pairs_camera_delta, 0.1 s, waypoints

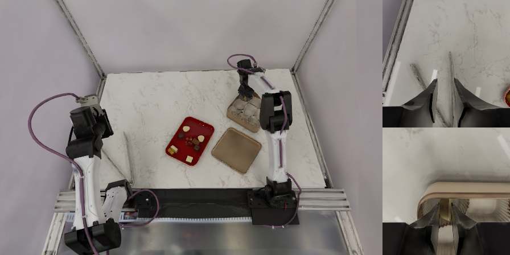R 297 -171 1138, 36 6 93, 80 50 -34, 16. L -340 -4 842, -18 -38 91, 97 -24 9, 23. Camera 945, -4 -50 -86

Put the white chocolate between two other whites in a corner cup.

R: position x=-4 y=-17 z=-38 rotation rx=+0.6 ry=+0.2 rz=+0.3 grip=+4 | L: position x=+0 y=+0 z=+0 grip=+1
